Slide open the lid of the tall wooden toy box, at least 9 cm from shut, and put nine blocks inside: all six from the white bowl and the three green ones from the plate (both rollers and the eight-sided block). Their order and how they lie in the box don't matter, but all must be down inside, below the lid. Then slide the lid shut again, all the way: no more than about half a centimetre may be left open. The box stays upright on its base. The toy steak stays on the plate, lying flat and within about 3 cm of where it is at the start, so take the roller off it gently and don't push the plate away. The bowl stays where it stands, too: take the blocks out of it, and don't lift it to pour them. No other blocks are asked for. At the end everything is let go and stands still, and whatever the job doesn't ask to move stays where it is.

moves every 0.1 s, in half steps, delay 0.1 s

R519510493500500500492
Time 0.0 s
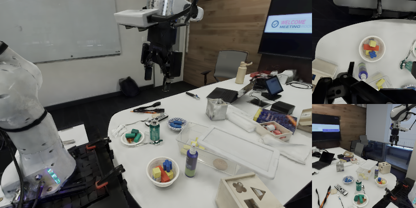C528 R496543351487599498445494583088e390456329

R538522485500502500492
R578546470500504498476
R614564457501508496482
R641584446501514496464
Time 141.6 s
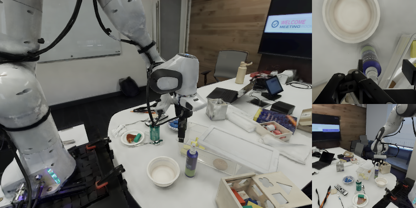C528 R521614384500600501523500597068e441467367

R354516614498508500500
R356526613498508498500
R360532613498508498500
R363542610498508498500
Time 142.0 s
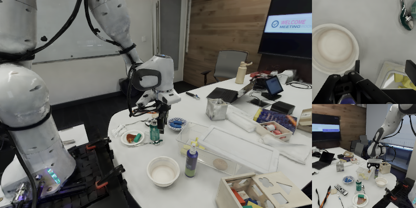C528 R502618404500600501526499597072e434466372

R369554607498508500500
R378572603498508500500
R384586600498508500500
R395606594496508501500
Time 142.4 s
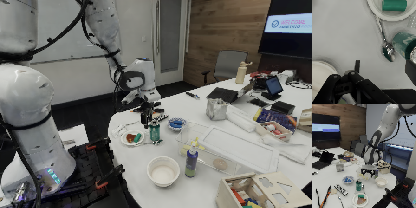C528 R483625422500600501527499596072e429468380

R403622593496508501500
R423632579496506499500
R441638567496506499500
R463622545498506498500
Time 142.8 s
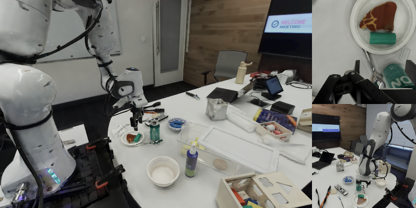C528 R467640436500600501527499596072e429478394

R479602530498506500500
R493564516498506500500
R497534509500506500500
R499512506500506500500
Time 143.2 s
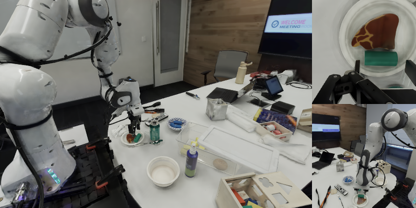C528 R464654440500600499527500596072e431489404

R496502503
R494500501
R494500499
R494500499
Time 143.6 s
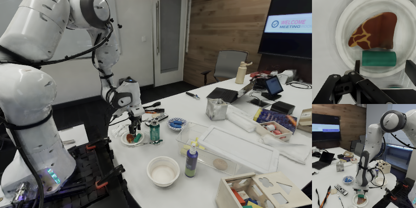C528 R464655441501600500528500596072e432491404

R493500497
R495500497
R497500496
R497500496
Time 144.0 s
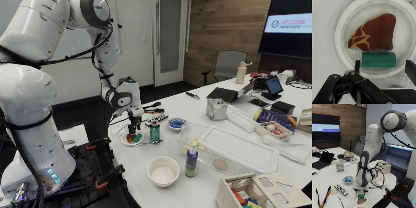C528 R464655441500600500530500595072e432491405

R497500496
R497500496
R497500496
R497500496
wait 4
R502502500496500491500
R504506501492502479500
R506510501490502469500
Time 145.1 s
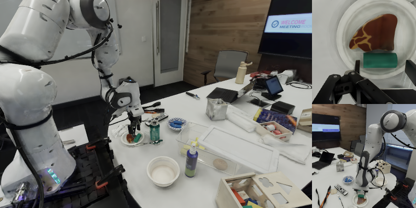C528 R464655440501600499530501595072e430491405

R505512505489500463500
R508528511493500471500
R516542511498500478500
R524548510501500486500
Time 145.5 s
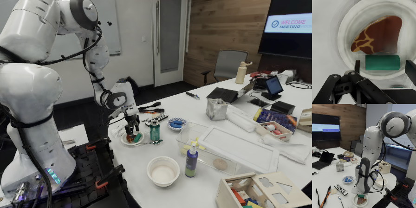C528 R462657440513599493531503595072e417494412

R532550508502500489500
R527532505503500493500
R519514503503500493500
R514504508503500495500
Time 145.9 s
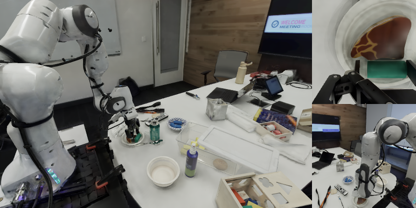C528 R463663439516598492531503595072e415500415

R510498510505500495500
R510498510506500497500
R510498510
R508498511
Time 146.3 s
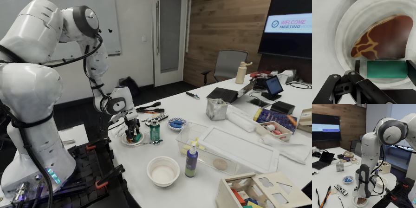C528 R463663439517598492531503595072e415501415

R508498511
R506498509504500497460
R505500505502500498460
R503502504500498498460
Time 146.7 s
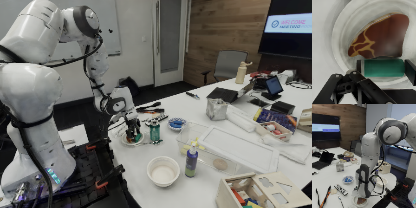C528 R464663440518598494532500595064e415501415

R502502502500498500460
R502502502500498500460
R502502502500498500460
hold
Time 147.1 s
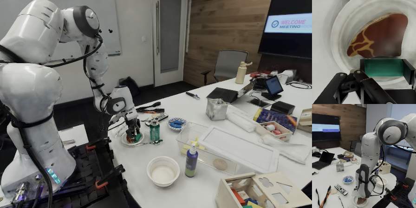C528 R464663440518598494532500595059e415501415

hold
hold
hold
R494480491
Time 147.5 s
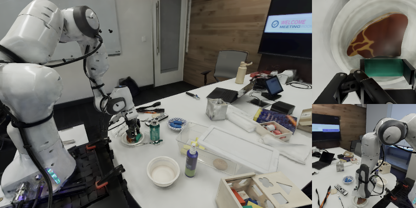C528 R464663440518598494531500595059e415501415

R489458482
R490414477
R490372475
R502330463
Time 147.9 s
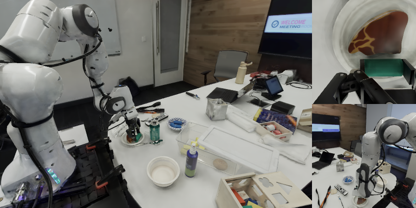C528 R465660440519598495531499595059e414498414

R503306451
R520308427497500507490
R531320411496500511490
R550346395496496513490
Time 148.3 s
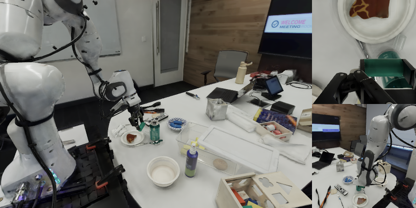C528 R473636437523597495530497595059e408482403

R565370387497492515490
R576394381499488516490
R582412380499486518490
R584432377502482520490
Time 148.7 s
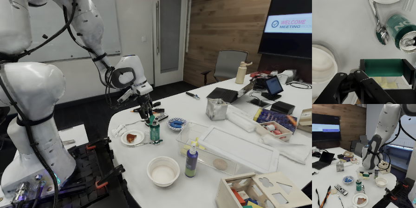C528 R490617422522597495527499596059e412469388

R590444376502480520490
R592454376502476520490
R597462381502474520490
R600472387504472520490
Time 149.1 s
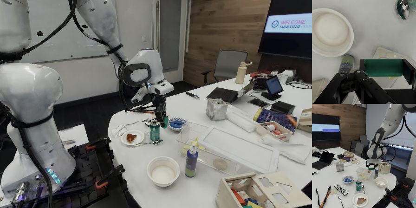C528 R508610402517598496518501598059e423464376

R604480390504474520490
R607490393503474518490
R611498395501474518490
R615512394499474516490
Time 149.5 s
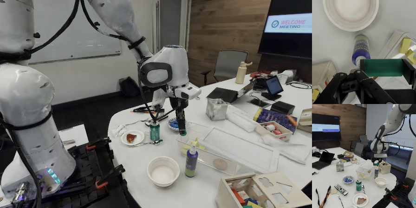C528 R526606383512599500504500600059e434465369

R619524395499476516490
R623534395497478517490
R625540394497480515490
R629544394499482514490
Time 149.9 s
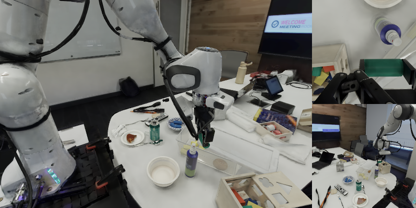C528 R544608365507600500492500600059e447471366

R630548396498484513490
R632552395500488512490
R632554395500492510490
R625556404499496508490
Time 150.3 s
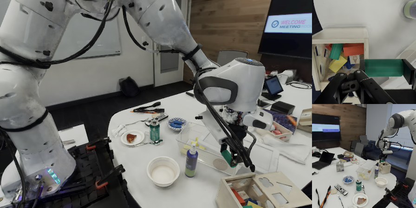C528 R563614347503600500484501599059e463484362

R619556414499498506490
R596546436499498506490
R577536456
R549520479
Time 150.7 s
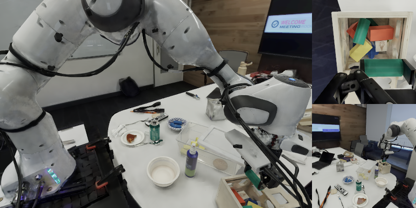C528 R579622332502600500483501599059e475499356

R528506497
R512496508
R504490509
R499488508
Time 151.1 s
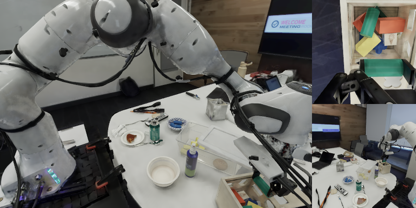C528 R584625330502600500482501598059e478506353

R495488505
R496490501
R495494497
R495496495
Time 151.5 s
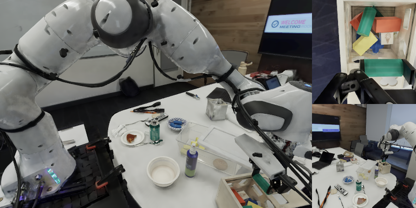C528 R584624331501600501481500598059e478506353

R497498494
hold
hold
hold
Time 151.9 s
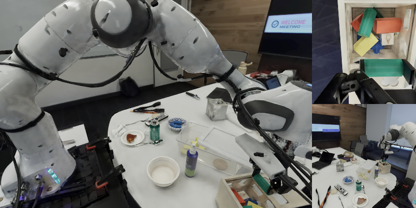C528 R584623331500600500483500598059e478506353

hold
R497508505
R496514509
R497536509
R499556506
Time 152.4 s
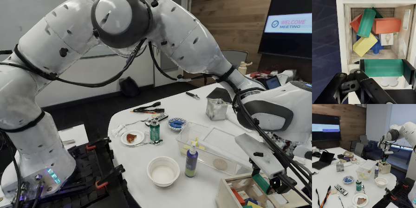C528 R583624331500600500483500599059e479506353

R502570502
R506576497
R514572498
R520566496501502494490
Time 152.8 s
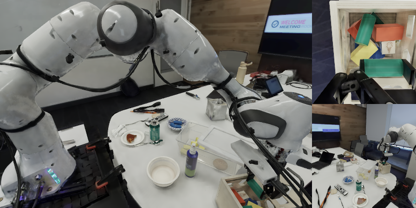C528 R581633331497600499482501598059e480511354

R522558500503502493490
R525550504503502491490
R519530505504502491490
R509514504504502491490
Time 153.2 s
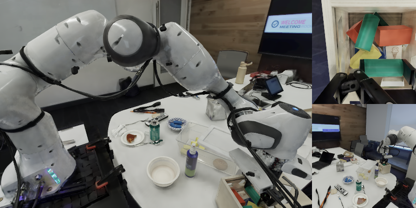C528 R581641331496600498483501598059e482516353

R509504504505502493490
R509500504505502493490
R507500505505502493490
R507500505505502493490
R507500505505502493490
R507500505505502493490
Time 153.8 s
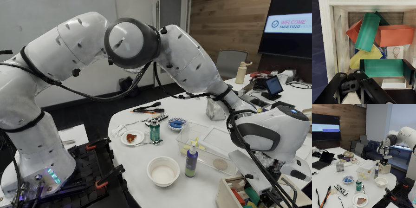C528 R581642331497600498483501598059e482517353

R505500505505502495514
R501500504503500495507
R496498503502500498507
R494496503
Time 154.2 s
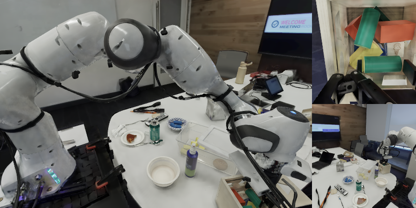C528 R583642331500600499484501599066e482517353

R494494503
R494496503
R496496501
hold
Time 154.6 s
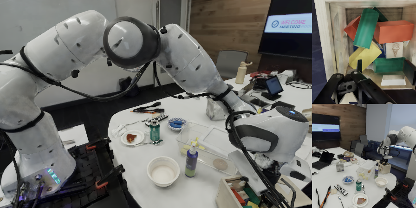C528 R582642332500600500484500599066e482516353

hold
hold
hold
hold
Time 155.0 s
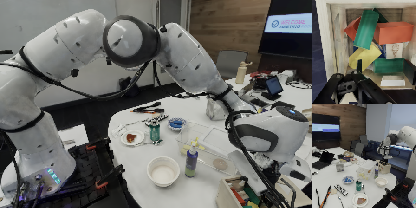C528 R582641332500600500484500599066e481515353

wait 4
R496484499
R487466498
R486436500500500500495
R486410500500500500495
R485392505500500502460
R481386509501498504460
